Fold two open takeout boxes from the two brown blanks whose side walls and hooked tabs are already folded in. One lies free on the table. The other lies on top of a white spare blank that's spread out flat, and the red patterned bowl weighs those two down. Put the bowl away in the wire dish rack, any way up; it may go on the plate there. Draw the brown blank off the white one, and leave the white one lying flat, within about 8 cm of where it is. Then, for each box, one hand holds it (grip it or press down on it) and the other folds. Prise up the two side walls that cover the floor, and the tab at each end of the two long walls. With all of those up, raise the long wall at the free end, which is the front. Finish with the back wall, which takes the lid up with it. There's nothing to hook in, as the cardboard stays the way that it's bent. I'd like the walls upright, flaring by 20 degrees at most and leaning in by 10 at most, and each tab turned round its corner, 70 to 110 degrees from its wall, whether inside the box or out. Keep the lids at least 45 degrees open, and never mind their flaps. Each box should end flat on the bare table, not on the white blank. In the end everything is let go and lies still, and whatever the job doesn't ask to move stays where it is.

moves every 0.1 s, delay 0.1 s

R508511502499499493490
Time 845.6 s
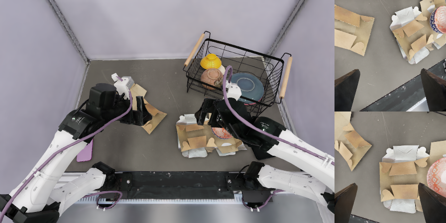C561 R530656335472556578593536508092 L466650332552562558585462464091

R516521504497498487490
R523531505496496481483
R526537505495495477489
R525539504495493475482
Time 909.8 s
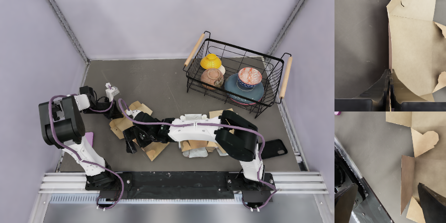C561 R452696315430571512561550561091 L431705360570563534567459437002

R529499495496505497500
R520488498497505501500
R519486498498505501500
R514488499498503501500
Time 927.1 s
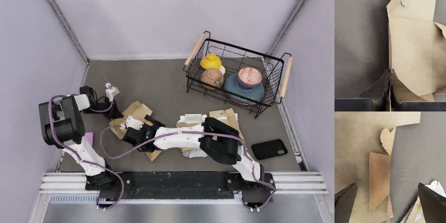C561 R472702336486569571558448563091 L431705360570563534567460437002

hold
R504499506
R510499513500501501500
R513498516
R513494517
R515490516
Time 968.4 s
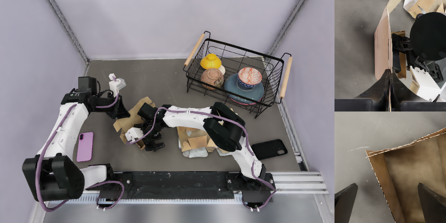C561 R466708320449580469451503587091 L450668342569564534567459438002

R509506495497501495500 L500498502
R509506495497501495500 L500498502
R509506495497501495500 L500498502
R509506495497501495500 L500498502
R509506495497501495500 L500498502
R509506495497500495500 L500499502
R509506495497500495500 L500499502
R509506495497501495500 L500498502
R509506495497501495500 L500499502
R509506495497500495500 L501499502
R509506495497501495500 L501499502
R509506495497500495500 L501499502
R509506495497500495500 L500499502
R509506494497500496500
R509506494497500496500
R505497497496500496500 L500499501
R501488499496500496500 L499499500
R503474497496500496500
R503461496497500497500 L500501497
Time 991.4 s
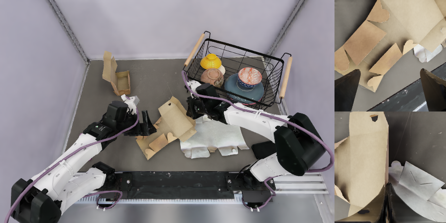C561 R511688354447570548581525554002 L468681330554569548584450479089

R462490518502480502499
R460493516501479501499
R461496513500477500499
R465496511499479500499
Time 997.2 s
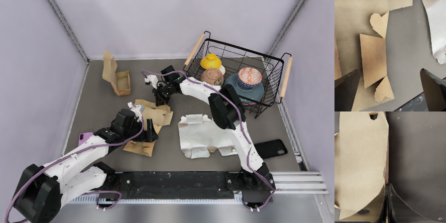C561 R472704375425567501525527593002 L469695328550573546587456476089

L500510504504499506500
L500509505503499506500
L500508505503499505500
L500508505503499504500
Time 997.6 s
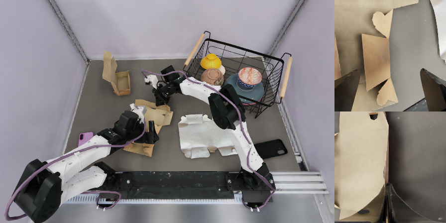C561 R472704375425567501525527593002 L469698328546575547589461475089

L500508505503498502500
L500507505503499501500
L501506505503499501500
L502506505
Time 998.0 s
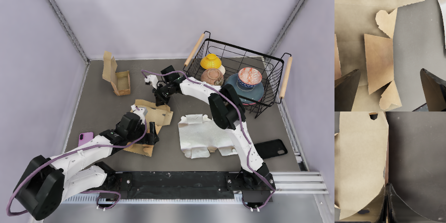C561 R472704375425567501525527593002 L469701328545576548589463475089

L502505505
L502505504
L501504504
L502504504
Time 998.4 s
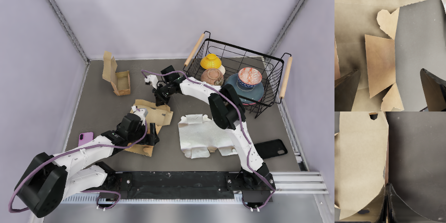C561 R472704375425567501525527593002 L469703328545576548589463475089

L501504504
L501505504
L501504504
L501504504
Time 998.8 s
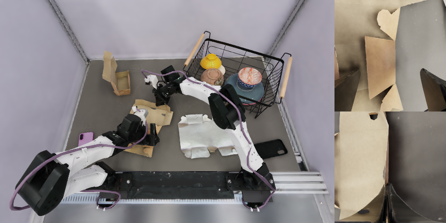C561 R472704375425567501525527593002 L470704328545575548589463475089

L501503503
L500503502
L499503501
L499503501
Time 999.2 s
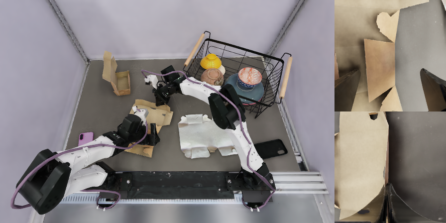C561 R472704375425567501525527593002 L470705329545574549589463474089

L500500500500500500500
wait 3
L500497500
L499493500
L500492501499499496500
L500492501497499492500
L501492502496499488500
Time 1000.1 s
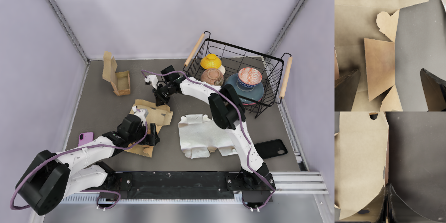C561 R472704375425567501525527593002 L470704329546574549589462474089

L502493501495499486500
L507493498497500488500
L510494498498500492500
L512492498499500494500
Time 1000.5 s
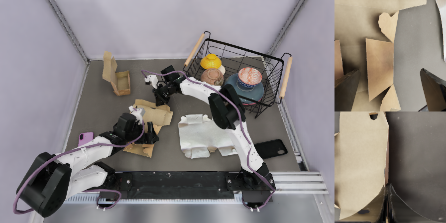C561 R472704375425567501526527593002 L469704329551572547586454477089

L512491498499500495500
L515490498500500496500
L516489498500500496500
L518487500501499497500
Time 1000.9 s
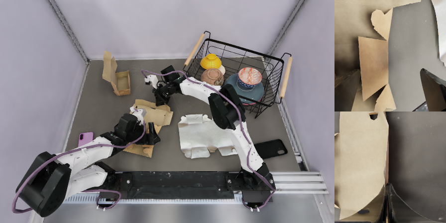C561 R472704375425567501526527593002 L472703327553571545584452477089

L519485502501498497500
L523480502501497497500
L525476502501497497500
L521477503500496497500
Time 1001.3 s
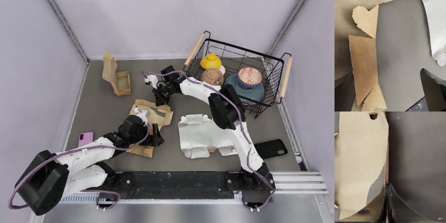C561 R472704375426567501525527593002 L477701326555571545584451475090

L515480503500496498500
L509485503499495499500
L509488502499496499500
L507490502499497499500
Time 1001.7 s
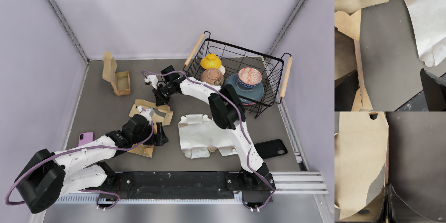C561 R472704375426567501525527593002 L481697325555570545583450475090

L506491503500497499500
L504492503
L504492503
L503492503
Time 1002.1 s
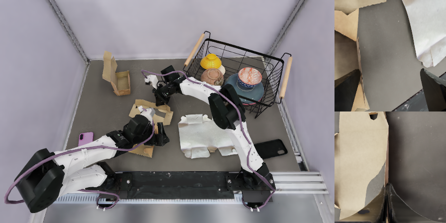C561 R472704375426567501525527593002 L482697325555570546584451476090

L503492504
L503493503
L503495503
L501497501
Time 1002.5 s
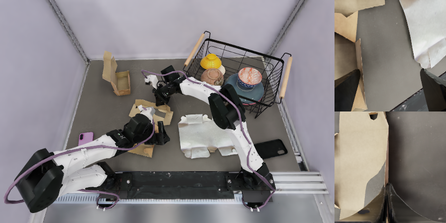C561 R472704375426567501525527593002 L483696326554570547584450477090

hold
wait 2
L492499503
L483500506
L473502495497498500500
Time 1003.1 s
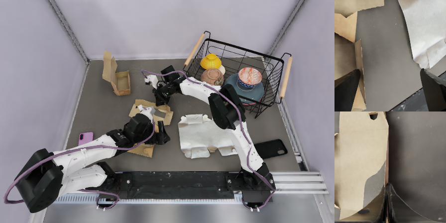C561 R472704375426567501525527593002 L482695326554570547584450478090

L468505483495497501500
L474510474494500502500
L475516470491500503500
L476519473490499504500
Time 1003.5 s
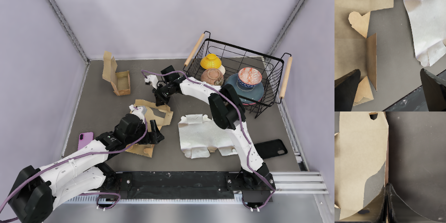C561 R472704375426567501525527593002 L476692325554568551583448481090

L476521474489499504500
L479518475490499503500
L482517478491499503500
L484517480491500503500
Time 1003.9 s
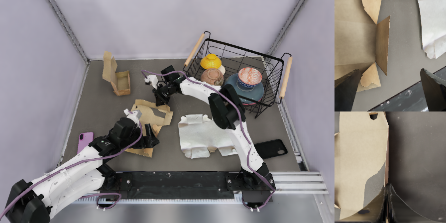C561 R472704375426567501525527593002 L470693320551571549585449485090

L488519483492500503500
L491521485493500502500
L495522486494501502500
L497520488495501501500
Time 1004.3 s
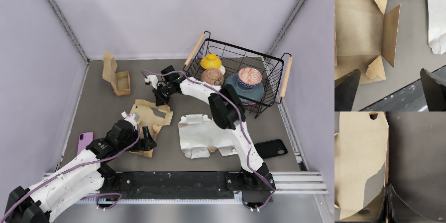C561 R472704375426567501525527593002 L467695317550573547586450488090

L499517492496500500500
L500514494497501500500
L501511496
L502508497
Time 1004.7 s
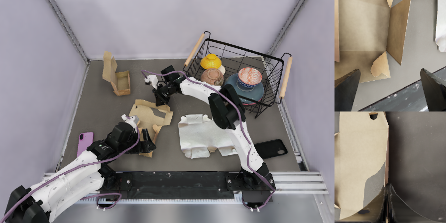C561 R472704375426567501525527593002 L466698316549575545586450490090

L502506497
L501507497
L501507497
L501506497
